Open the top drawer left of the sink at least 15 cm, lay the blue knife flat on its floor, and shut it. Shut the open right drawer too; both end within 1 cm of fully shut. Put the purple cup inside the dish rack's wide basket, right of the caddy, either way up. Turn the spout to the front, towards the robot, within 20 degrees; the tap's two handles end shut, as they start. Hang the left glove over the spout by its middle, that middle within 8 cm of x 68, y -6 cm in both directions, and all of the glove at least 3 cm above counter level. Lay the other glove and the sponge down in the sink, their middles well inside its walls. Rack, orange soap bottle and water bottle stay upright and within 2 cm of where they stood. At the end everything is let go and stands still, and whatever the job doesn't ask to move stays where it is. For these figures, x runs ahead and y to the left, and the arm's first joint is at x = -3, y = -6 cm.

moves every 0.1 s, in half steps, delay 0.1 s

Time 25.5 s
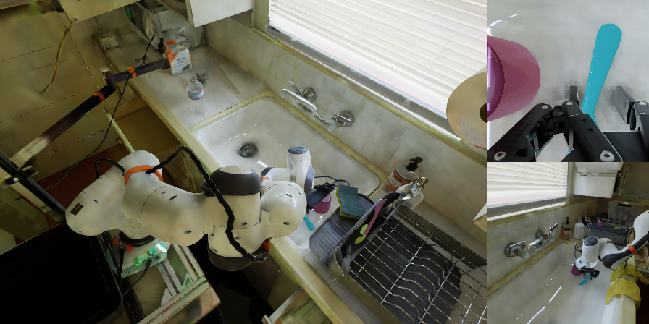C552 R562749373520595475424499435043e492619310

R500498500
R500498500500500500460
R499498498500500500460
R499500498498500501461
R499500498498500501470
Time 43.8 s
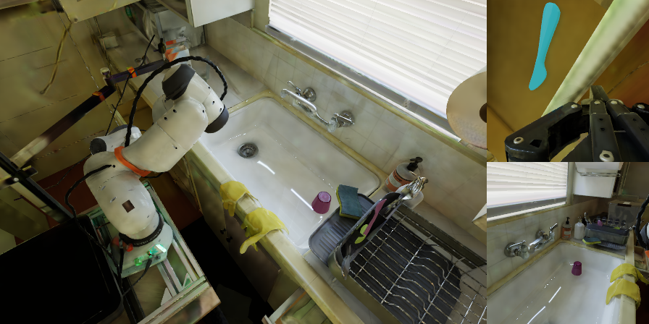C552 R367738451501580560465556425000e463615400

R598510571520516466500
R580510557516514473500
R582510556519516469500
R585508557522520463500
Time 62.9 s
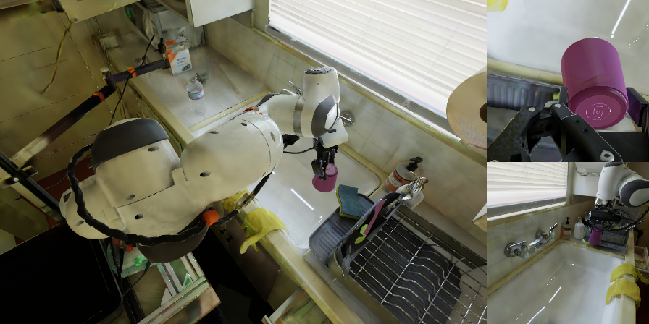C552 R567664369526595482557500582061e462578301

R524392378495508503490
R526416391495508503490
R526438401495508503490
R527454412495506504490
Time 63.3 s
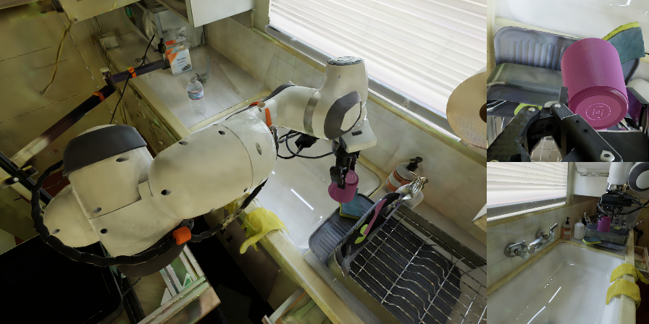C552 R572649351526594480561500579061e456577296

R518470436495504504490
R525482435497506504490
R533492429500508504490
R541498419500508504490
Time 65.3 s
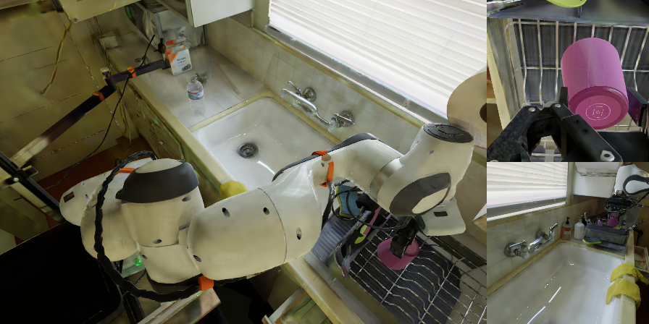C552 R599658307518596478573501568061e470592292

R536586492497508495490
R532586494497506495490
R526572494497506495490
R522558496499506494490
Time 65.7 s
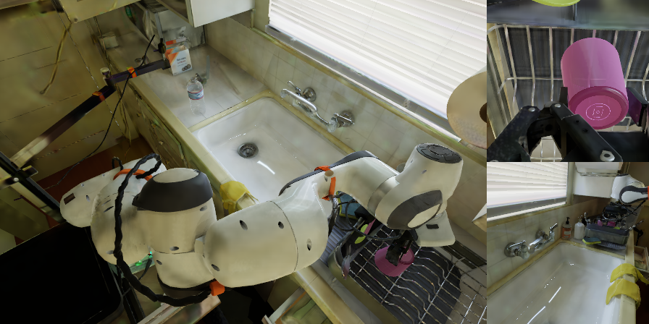C552 R602671306518596478574502567061e473598292

R518540496498504492490
R515530495497504493490
R514522496497504493490
R510518498497504495490
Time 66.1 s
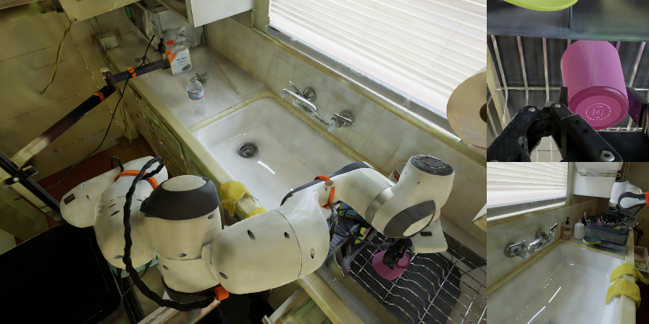C552 R603677306518596478574501567061e475601291

R508520498497504495490
R508518498497504495490
R508518498498504496524
R508518498498504496524
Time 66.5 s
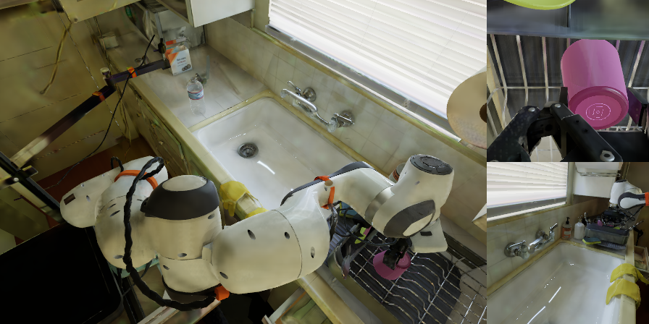C552 R604677306519596478574501567061e475601291

R508518498498504496524
R506514499498504496517
R504502500498502496508
R502494499
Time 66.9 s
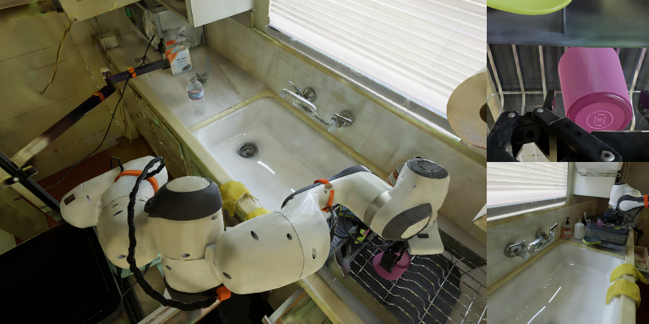C552 R604681306519596478575500566084e476602291

R499490498
R497490499
R497492499
R496492497
R496492497
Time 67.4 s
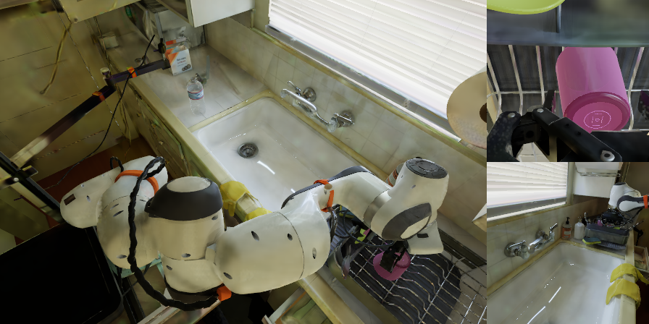C552 R605680306520595477575500566084e476602291

R496494500
R491452504
R487410510
R477374517499492503500
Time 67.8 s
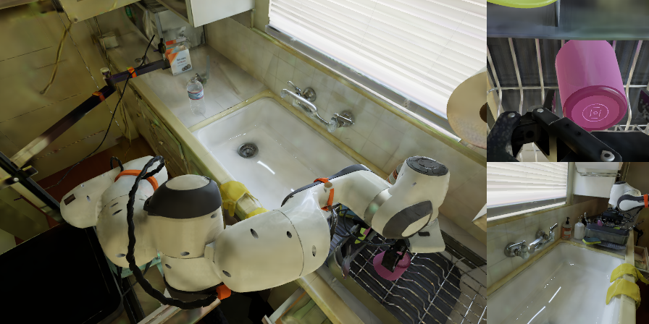C552 R606677306522595477575499566084e475600292

R466356521500484504500
R449362537499476507500
R437376550500470509500
R430414562500464509500
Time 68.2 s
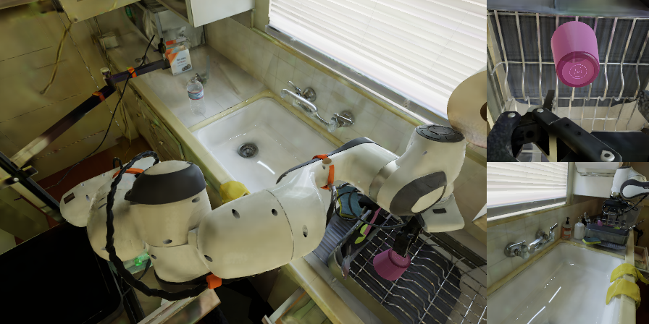C552 R604656311525594478571497570084e471593293

R429440569500460509500
R432464563500462509500
R433480565500464509500
R439486562499466507500
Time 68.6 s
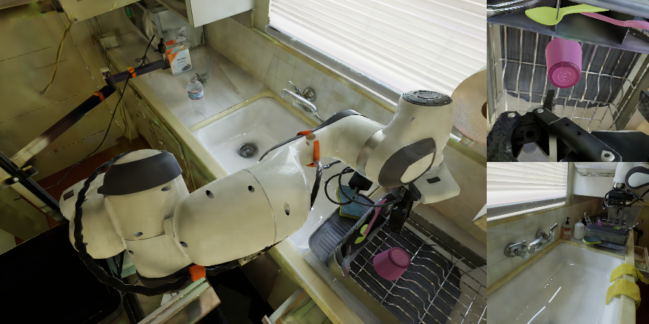C552 R596646322528594482558499581084e465586293

R446488554501470506500
R453486546500474504500
R460486537502478504500
R468486531502480504500
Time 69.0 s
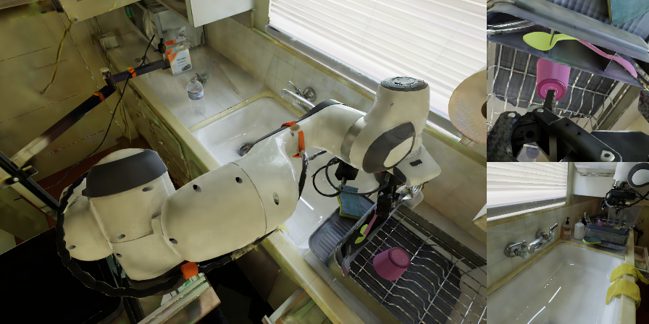C552 R589645331528595484548501588084e461584292

R474486524504482503500
R478486519504484503500
R484486517503486501500
R487486510503490501500
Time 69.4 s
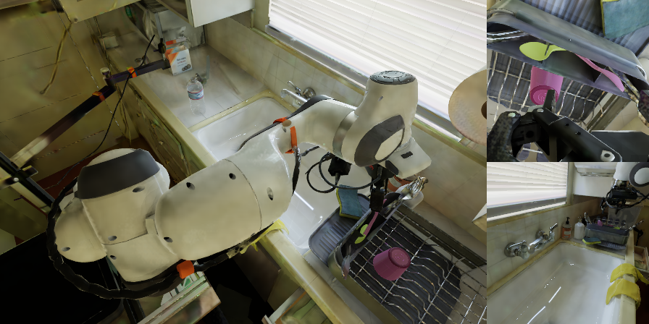C552 R586644335528595485542501591084e460583291

R489486510504490500504
R489484510504490500500
R490484507504490500500
R490484507503490501500
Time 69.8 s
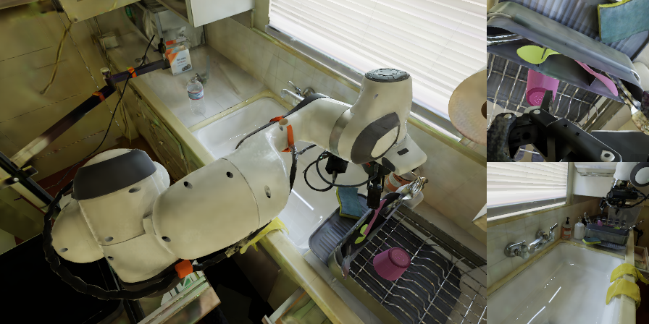C552 R585644337529595486540501592088e459583291

R491484509503490501500
R494486505504492500500
R495486503504494500500
R497486499504494500500
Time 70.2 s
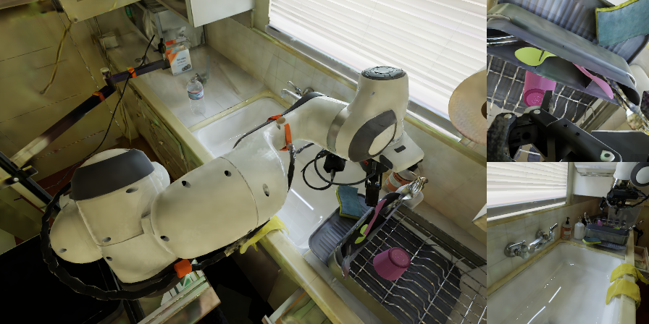C552 R584644339529595487538502593088e458583290

R496486497505494502500
R499486498505494502500
R499486498503494501500
R501486497
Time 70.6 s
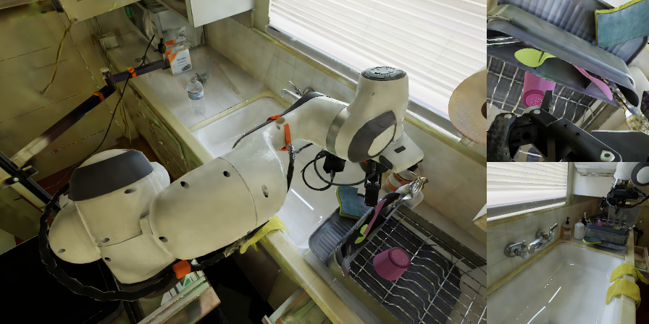C552 R583643339529595488537501593088e458583290

R501488497
R502492499
R502496499
hold
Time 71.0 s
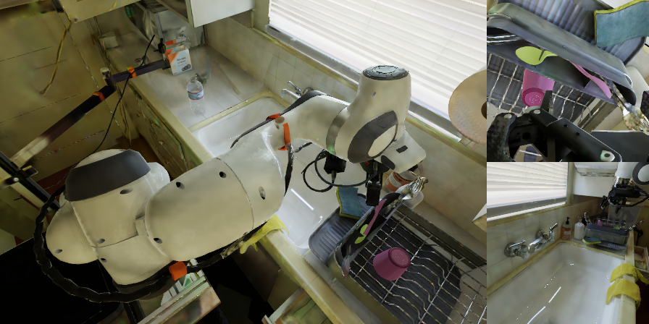C552 R583642339529595489535500594088e457582290

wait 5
R503504501501498502500e505504502
R506514508497490504500e512508503
R511526519493478508500e526514508
R515544531487464510500e539522512
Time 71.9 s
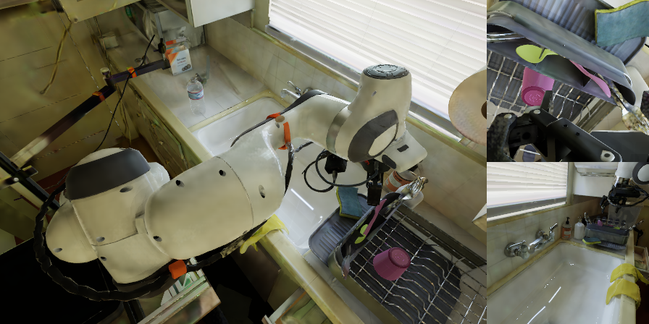C552 R583642339529595489533501595088e458582291

R521560543484450514500e552530517
R522574551479440517500e563538521
R525586557475432518500e572548526
R525596561474426521500e577556528
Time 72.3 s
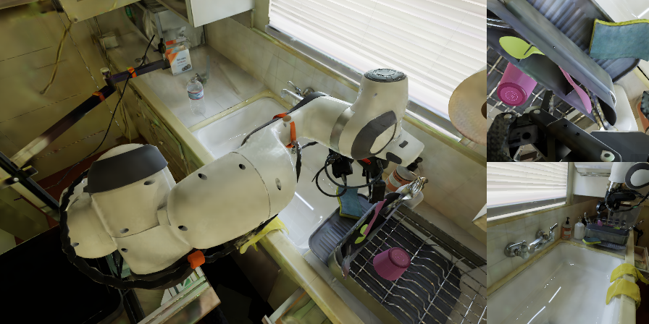C552 R585649345526596488508511599088e463584294

R520604566474422524500e582562532
R518608567474422524500e579564536
R514606567474424524500e575564537
R511600561475430523500e569560538
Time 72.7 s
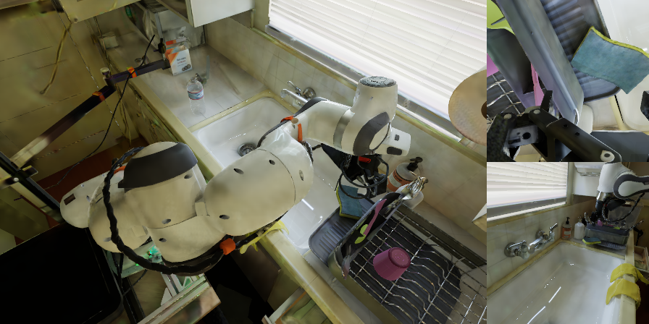C552 R588663355522596484469523592088e472589300

R508590554479438521500e559556536
R505574544482450517500e550550532
R505556529486466513500e537540522
R503540516491480509500e526532512
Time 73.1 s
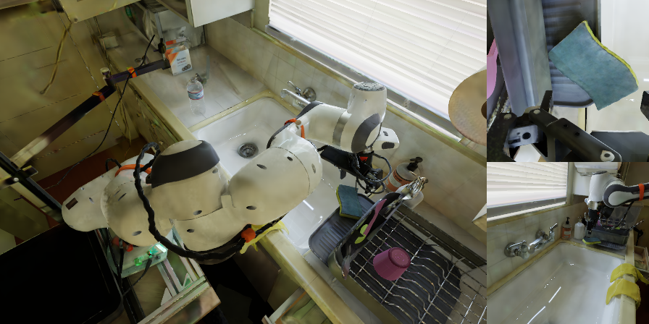C552 R588673363519596480441527576088e479594305

R503528507494490507500
R501522502497496504500
R501520502
R497522504
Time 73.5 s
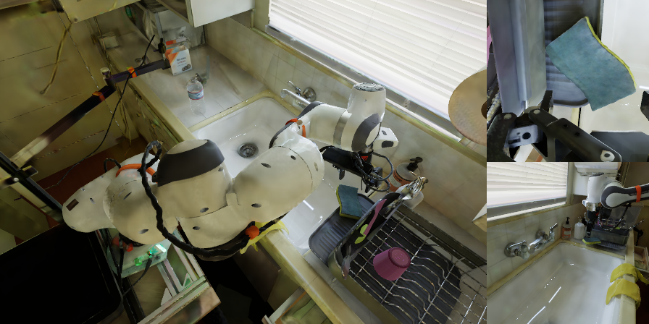C552 R589675364518596479436528572088e481595306

R497522504
R498520505
R499516507
R499506507
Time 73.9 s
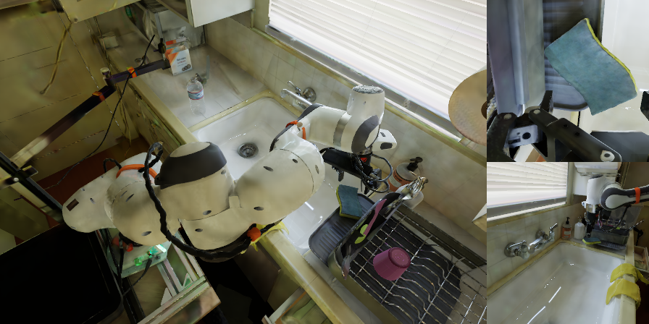C552 R589677363517596478435528571088e482597306

R500498504
R499494503
R500492500
R500494500
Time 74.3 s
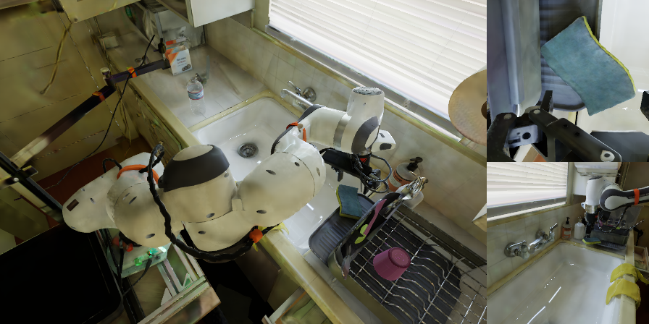C552 R589678364517596479435527571088e482598306

hold
hold
hold
hold
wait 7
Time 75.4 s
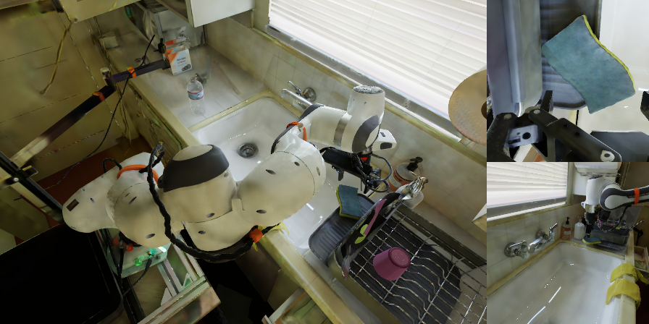C552 R589677364517596479436527571088e482598306

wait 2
R496508497494486507500
R497514495492472515500
R498520496488460521500
R504524498487454524500
R507526501488454526500
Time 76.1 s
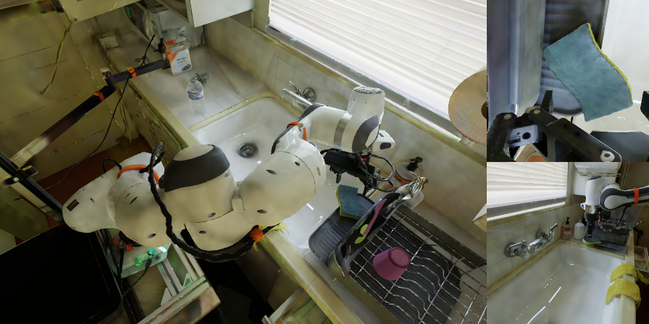C552 R587679363514596476427526563088e483599307

R510526502489452527500
R512526503489452527500
R512524503489452527500
R512520503492464521500
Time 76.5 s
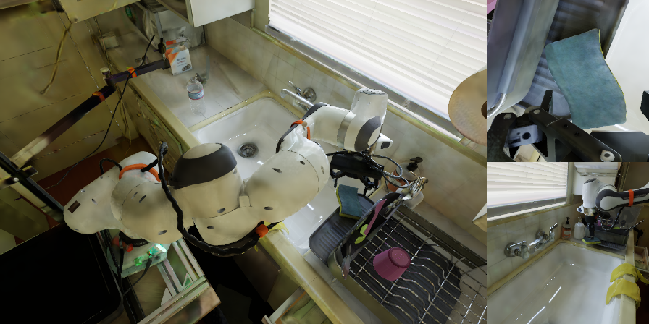C552 R587682362508596472412520543088e486601310

R512518503492464519500
R513518500491462522500
R513518498490464520500
R513518500492466519500
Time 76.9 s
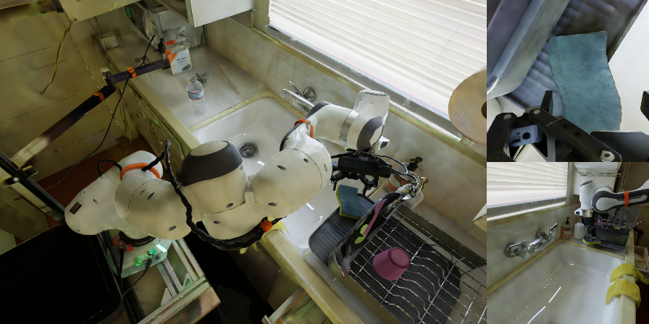C552 R586684362504595468405513527088e488603313

R514516502495476513500
R514510502497484508500
R513508500498490505500
R512506501499492503500
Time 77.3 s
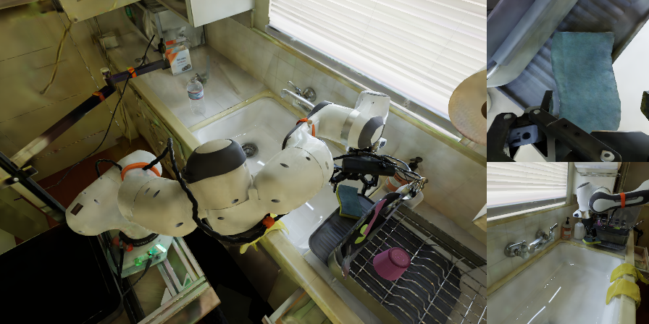C552 R587685362502594466402508517088e489605316

R512504501499494503500
R512504503499494503500
R510504502
R508504503
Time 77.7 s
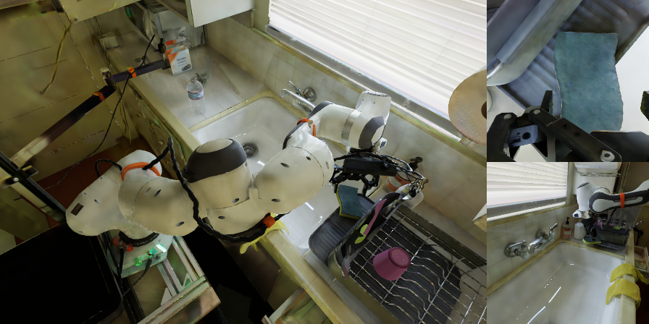C552 R587686362502594465401507515088e490605317

R504504503
R502502499
hold
hold
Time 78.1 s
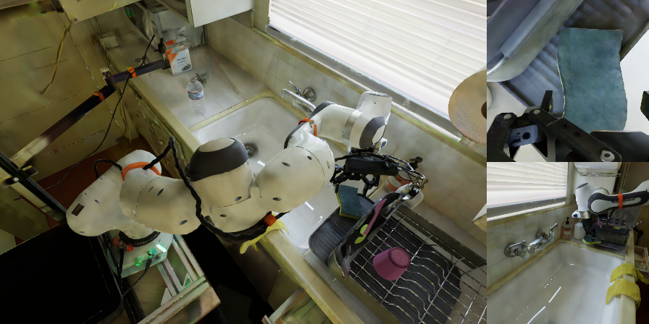C552 R588686362501594465401507514088e490606318

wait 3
R496510497
R497520495
R497526493
R497530493
R498528496
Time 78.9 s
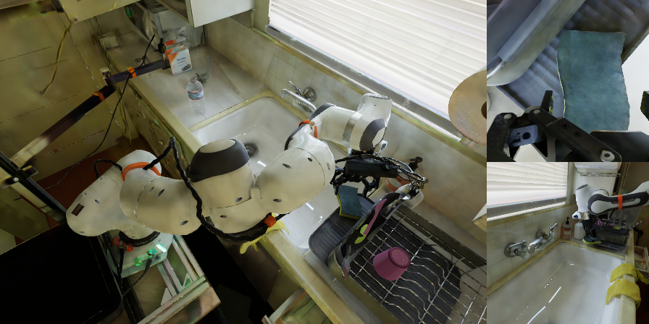C552 R588688361501593465401506514088e491607318

R499524498501498497500
R500520500
R501516502
R499512503503498496460
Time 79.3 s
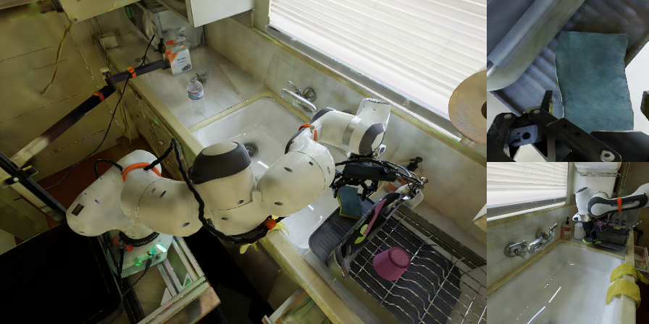C552 R588691360500593464401505514088e491608317

R500508504505498496460
R502508504505498496460
R502506504505498496460
R502506504505498496460
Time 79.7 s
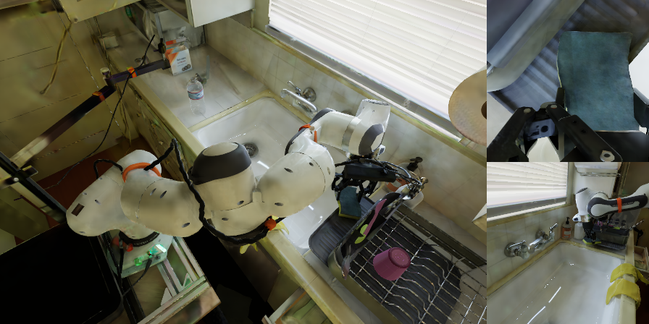C552 R588692360500593464401505514066e491608317

R500506504503498496460
R499504503503498496460
R499502503501498497460
R499500503501500497460
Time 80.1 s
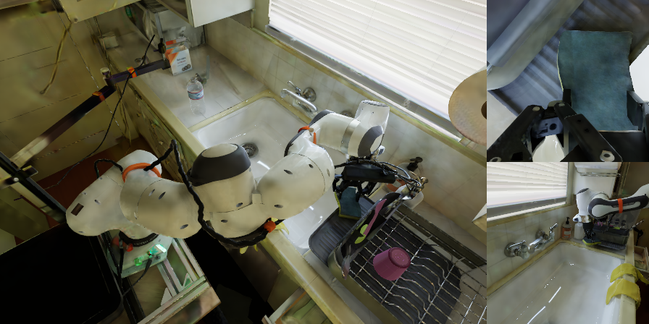C552 R588692360501594465401506513055e491608316

hold
hold
hold
hold
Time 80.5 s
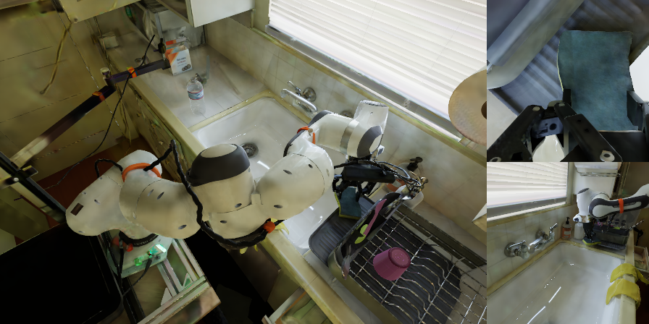C552 R588692360502594465401507512055e490608315

R491478513
R484456523
R472440535
R462428540
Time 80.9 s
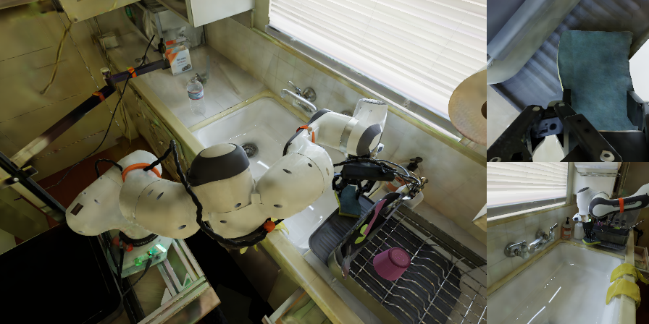C552 R588691362503594466401508512055e490607316

R455430537
R452436529496502506490
R456446519494504507490
R459456513494504507490
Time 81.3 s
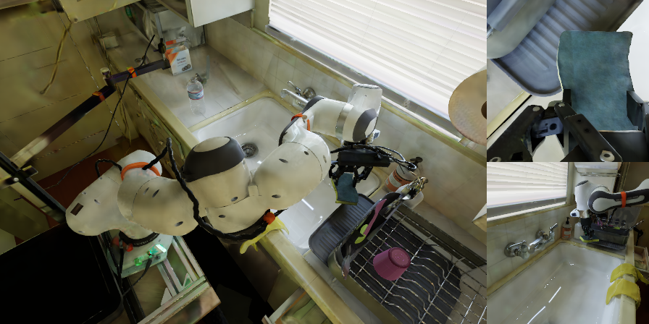C552 R584683370505594468401509511055e489603317

R466464507494504507490
R469468506496504506490
R472470502496504506490
R474472501496504506490
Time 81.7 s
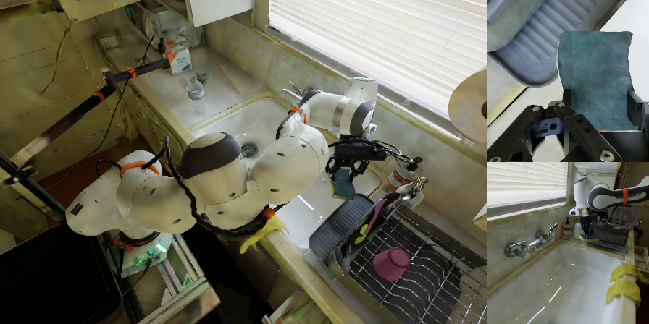C552 R582681372505594467401509511055e488602317

R476474496494504507490
R479476492494504507490
R481476492494504507490
R483478492496504506490
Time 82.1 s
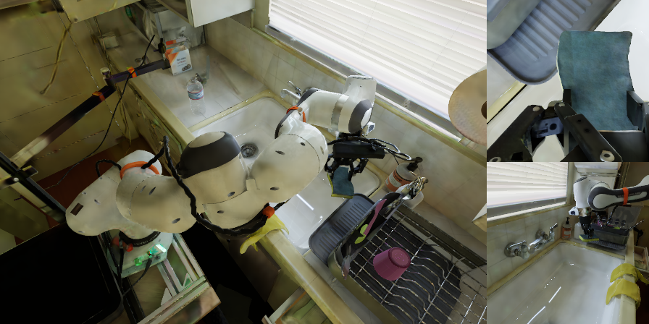C552 R581680373505594467401509511054e488601317

R483478492496504506490
R487478495496504506490
R494484496
R499490498
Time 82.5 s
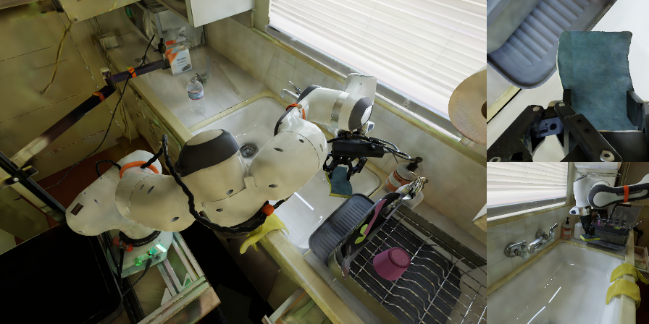C552 R579678372502594465401507512054e488600318

R504498500
R504504503
R504506503
R504506503
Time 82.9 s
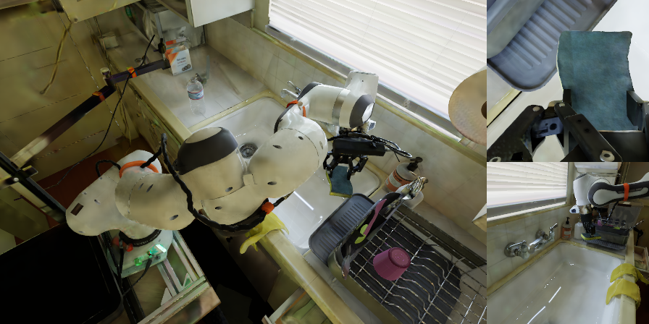C552 R578676372502594465401507513054e487599318

R504508503
R503508501
R503508501
R503506501
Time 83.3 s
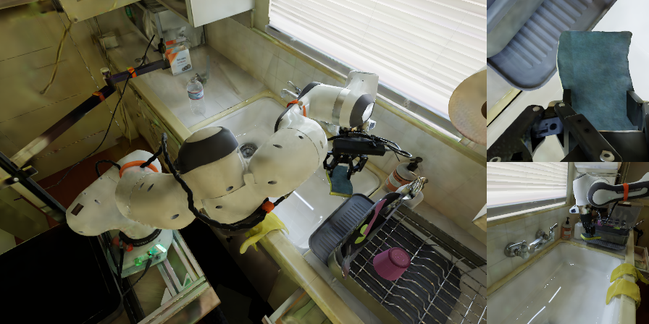C552 R579677372501594465401507514054e488599319

R503504501
hold
hold
hold
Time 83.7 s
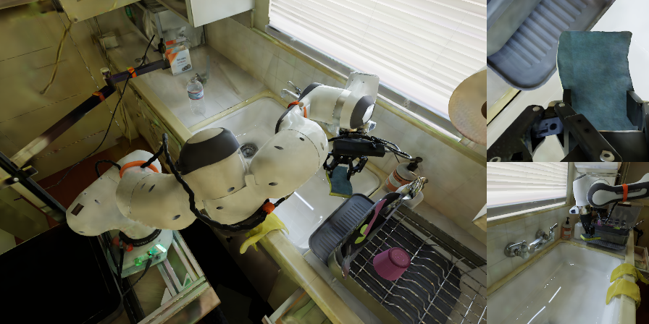C552 R579678372501594465401506514054e488600319

hold
R482514517500512500490
R461528534500526500490
R458532538500530500490
R446540545499538498490
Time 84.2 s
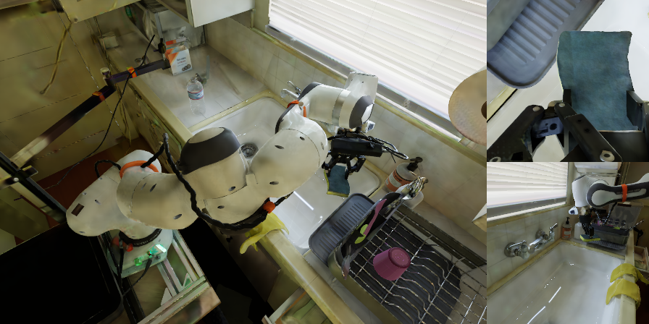C552 R577679375499594466402505518054e488601320

R441544548497544499490
R447538538497538499490
R442540541498540501490
R438542542498544501490
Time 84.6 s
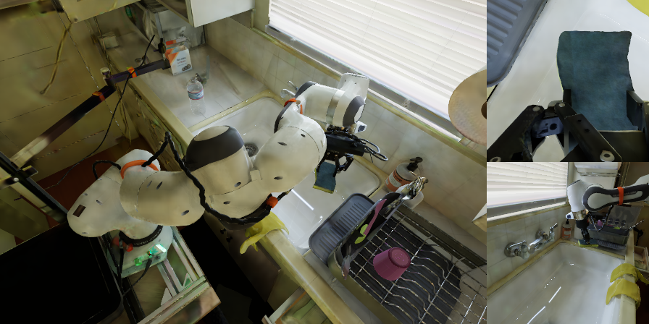C552 R570685382492594466406505535054e490603323

R446536535498540501490
R441540539497542499490
R438544542497544499490
R444538535497538499490
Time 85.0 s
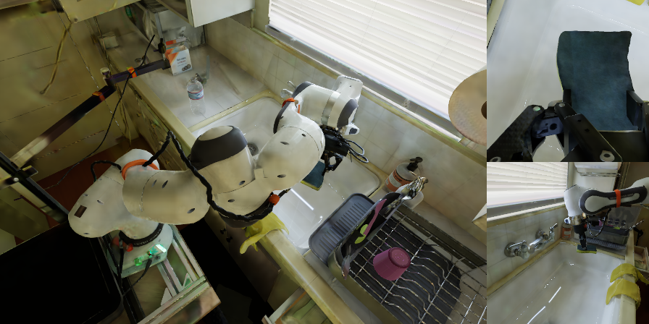C552 R563690388485594469414504552054e491605325

R442544541497542499490
R442548545499546498490
R454540537499538498490
R453546542501542497490
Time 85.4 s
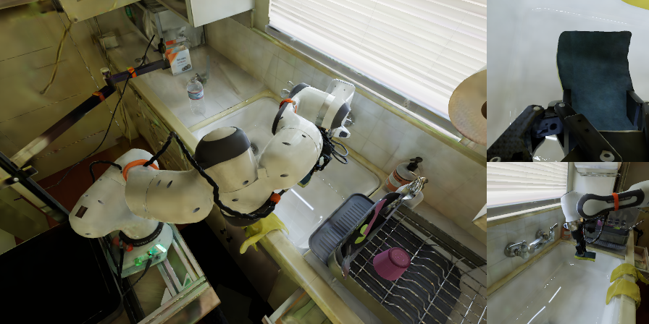C552 R555696394479593470426504567054e493607327

R449552546501548497490
R445562552501548497490
R442570556501544497490
R450562548501534497490
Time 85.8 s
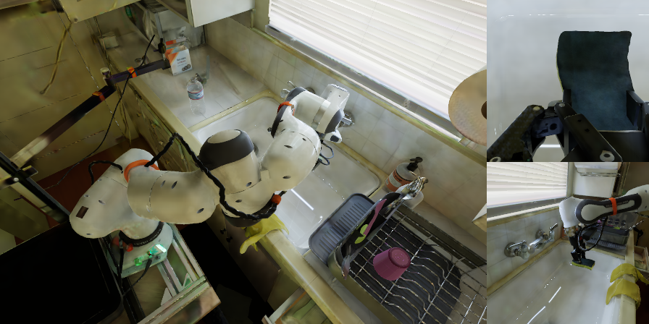C552 R549703401473593475440504580054e494610328

R452566547501528497490
R453568546500524496490
R452574549500522496490
R462558538500516496490
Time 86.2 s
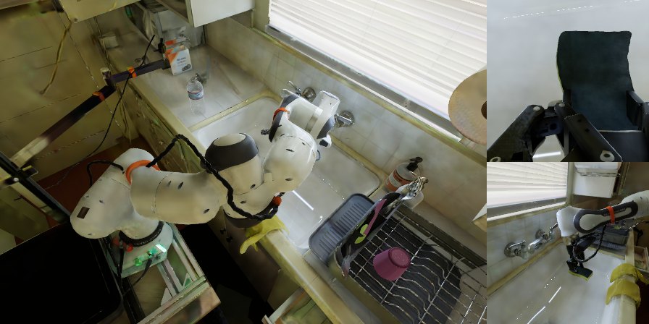C552 R543712406470593478450504586054e495614329

R467562538500516496490
R472568535499518494490
R472578540498520492490
R478564533498516492490
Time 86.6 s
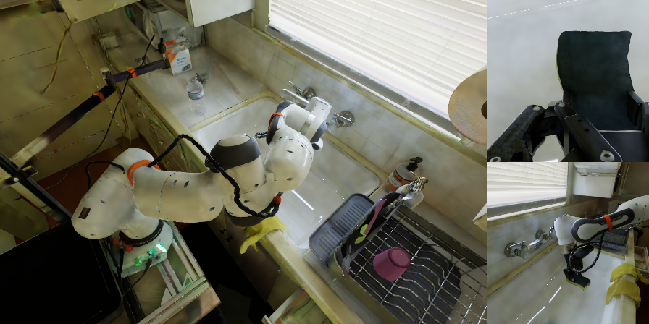C552 R537722413468593480457505590054e496619332

R478570533498516492490
R480574534500516491490
R484570532501516493490
R485570529501512493490
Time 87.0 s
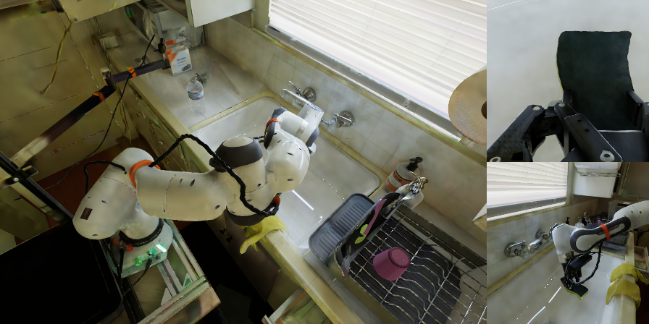C552 R534732417468593481462506592054e497624335

R489568527502508495490
R493560523502506495490
R497552521500506496490
R500542518500506496490
